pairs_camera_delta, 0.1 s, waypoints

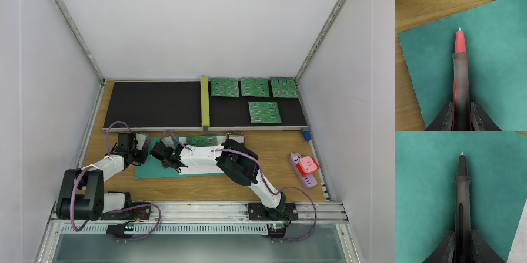R -129 115 1015, -20 0 98, 91 -37 19, 12. L -263 97 1026, 16 -3 99, 96 24 -14, 12. Camera 950, 0 -51 -86

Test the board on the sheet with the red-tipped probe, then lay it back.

R: position x=+30 y=-17 z=-55 rotation rx=-5.5 ry=+3.3 rz=+0.5 grip=-12 | L: position x=+2 y=+18 z=-28 rotation rx=-10.3 ry=-0.4 rz=-1.2 grip=-12
